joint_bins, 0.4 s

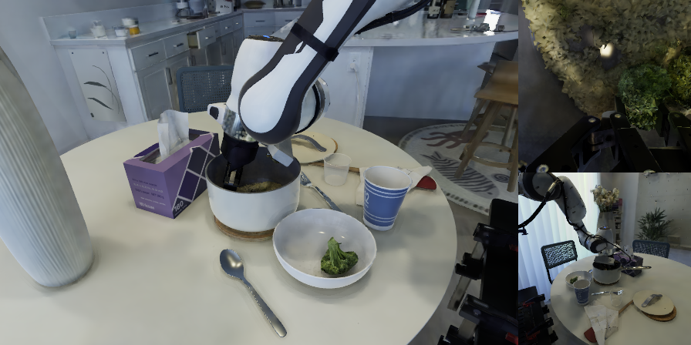R joints -2 41 9 -107 4 163 -32, 689 97 40, 24 14 -96, -53 85 -1, 31. Camera 302 503 435, 50 -70 -51, -82 -57 -3

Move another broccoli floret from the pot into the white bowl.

128 129 128 129 127 129 129 0
